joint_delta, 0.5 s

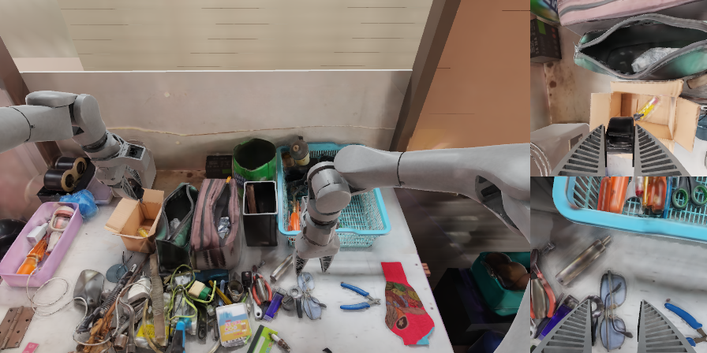R joints 22 -38 -125 -98 163 -37 -53, 480 -133 80, 6 1 -100, 15 -99 0, 61. L joints -38 39 151 -68 -41 0 -51, 672 355 192, 28 -4 -96, -95 12 -28, 36. Camera -16 -8 883, 73 -1 -68, -1 -100 0

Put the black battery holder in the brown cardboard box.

R517535460524507510544499 L526508475515528493496484
